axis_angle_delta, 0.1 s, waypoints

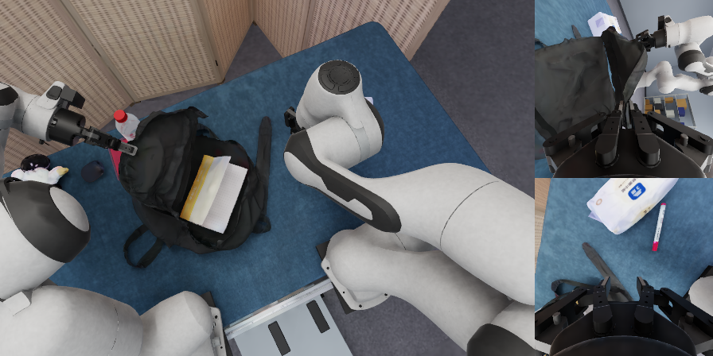R 312 -215 220, 11 4 -99, -89 -45 -12, 44. L 420 189 293, -57 -74 -37, -38 -16 91, 8. Camera 26 0 1036, 26 -11 -96, -38 -92 0

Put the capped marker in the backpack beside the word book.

right position: -0.9 -2.7 -0.5; rotation: -0.32 -0.22 0.92 2.7; gripper: 4.4
left position: 0.0 0.0 0.0; rotation: 0.79 -0.20 -0.57 0.5; gripper: 0.0
